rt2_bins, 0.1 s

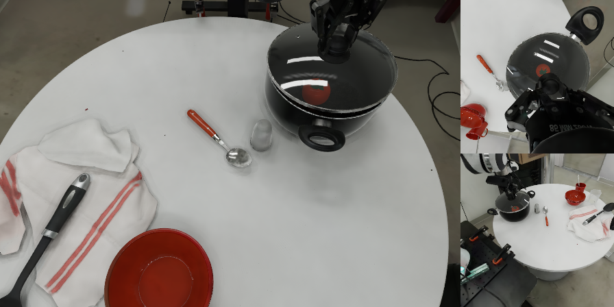R 487 159 158, 8 3 -100, -30 95 0, 46. Camera 903 -43 549, -45 1 -89, 2 100 0

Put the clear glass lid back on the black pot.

0 130 129 126 127 130 128 240
